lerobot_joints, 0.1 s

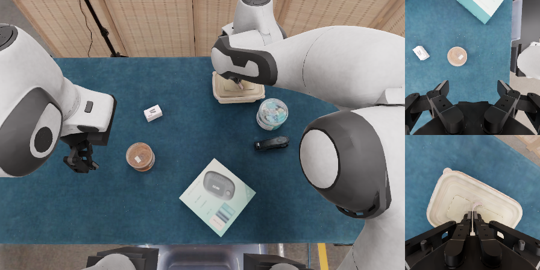R joints 0 36 15 -98 -12 133 -57, 656 -103 98, 0 0 -100, 54 -84 0, 3. L joints -1 -40 0 -155 0 111 45, 317 245 301, -6 -1 -100, -100 1 6, 85. Camera 148 -6 849, 36 2 -93, 5 -100 0
{"right_j1.pos": -0.5, "right_j2.pos": 36.5, "right_j3.pos": 14.9, "right_j4.pos": -98.4, "right_j5.pos": -12.0, "right_j6.pos": 133.2, "right_j7.pos": -57.4, "right_grip.pos": 3, "left_j1.pos": -0.8, "left_j2.pos": -40.0, "left_j3.pos": 0.4, "left_j4.pos": -154.7, "left_j5.pos": -0.2, "left_j6.pos": 111.4, "left_j7.pos": 45.2, "left_grip.pos": 100}

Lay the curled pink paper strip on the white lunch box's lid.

{"right_j1.pos": -0.5, "right_j2.pos": 36.2, "right_j3.pos": 14.9, "right_j4.pos": -98.7, "right_j5.pos": -12.0, "right_j6.pos": 133.3, "right_j7.pos": -56.9, "right_grip.pos": 50, "left_j1.pos": -0.8, "left_j2.pos": -40.0, "left_j3.pos": 0.4, "left_j4.pos": -154.7, "left_j5.pos": -0.2, "left_j6.pos": 111.4, "left_j7.pos": 45.2, "left_grip.pos": 100}
